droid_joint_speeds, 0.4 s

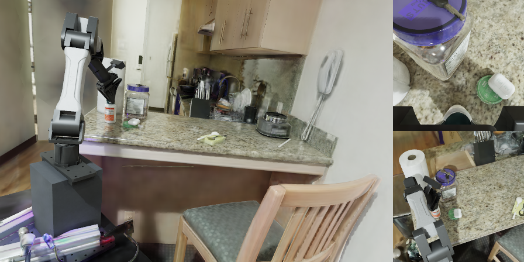R joints 51 121 104 -53 35 55, 349 319 106, 63 -13 -76, -20 -98 1, 36. Camera -302 -637 351, 79 54 -29, 60 -79 15

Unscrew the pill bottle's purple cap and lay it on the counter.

[-0.08, -0.25, -0.43, 0.54, -0.37, -0.77, 1.00]
